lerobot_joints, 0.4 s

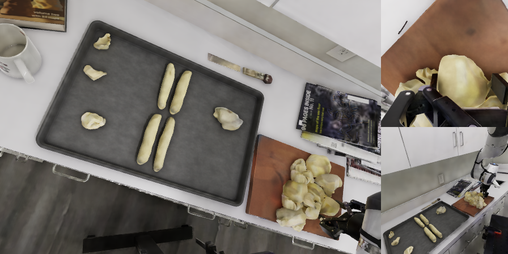R joints -47 26 -8 -130 53 167 -135, 305 -485 61, 26 -15 -95, -46 85 -26, 72. Camera 449 200 724, 19 -32 -93, -7 -95 32
{"j1.pos": -47.0, "j2.pos": 25.9, "j3.pos": -7.7, "j4.pos": -130.4, "j5.pos": 52.9, "j6.pos": 167.2, "j7.pos": -135.4, "grip.pos": 83}

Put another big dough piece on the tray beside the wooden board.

{"j1.pos": -47.4, "j2.pos": 28.5, "j3.pos": -7.0, "j4.pos": -128.7, "j5.pos": 53.5, "j6.pos": 168.5, "j7.pos": -136.3, "grip.pos": 20}
